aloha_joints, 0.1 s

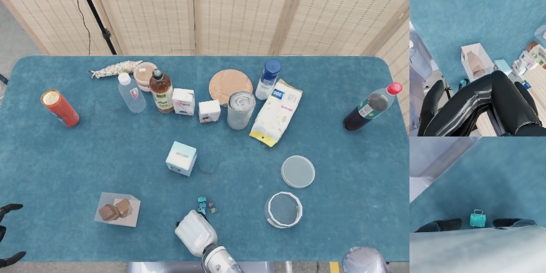R joints 48 -112 7 -103 -41 62 -91, 262 20 12, -7 5 -100, 60 80 -1, 41, tips -11 95 116, -24 129 139, -27 79 86, -39 82 70, -56 79 65. L joints 51 -110 -97 -101 37 -45 85, 243 406 205, 37 -54 -76, 91 5 41, 96, tips 14 75 133, 26 159 138, 30 80 88, 41 83 68, 58 79 64. Camera 235 -11 846, 36 2 -93, 4 -100 0
[0.895, -1.916, -1.691, -1.755, 0.641, -0.791, 1.482, 0.95, 0.014, 0.075, 0.133, 0.026, 0.159, 0.138, 0.030, 0.080, 0.088, 0.041, 0.083, 0.068, 0.058, 0.079, 0.064, 0.845, -1.958, 0.129, -1.794, -0.716, 1.085, -1.595, 0.40, -0.011, 0.095, 0.116, -0.024, 0.129, 0.139, -0.027, 0.079, 0.086, -0.039, 0.082, 0.070, -0.056, 0.079, 0.065]

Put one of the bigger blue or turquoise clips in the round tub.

[0.895, -1.916, -1.691, -1.755, 0.641, -0.791, 1.482, 1.00, 0.014, 0.075, 0.133, 0.026, 0.158, 0.138, 0.030, 0.080, 0.088, 0.041, 0.083, 0.068, 0.058, 0.079, 0.064, 0.838, -1.968, 0.114, -1.756, -0.743, 1.063, -1.567, 0.21, -0.010, 0.098, 0.110, -0.024, 0.120, 0.137, -0.027, 0.079, 0.086, -0.039, 0.082, 0.070, -0.056, 0.079, 0.065]
